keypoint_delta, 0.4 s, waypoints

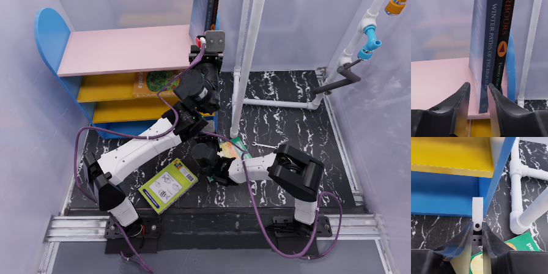R -3 829 504, 0 14 99, 99 -14 2, 12. L -20 463 552, -5 -24 97, 99 10 8, 24. Camera 963, -2 86 51, 100 3 0

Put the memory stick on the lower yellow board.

R477470511510476502487483501 L501502500505503502496501501
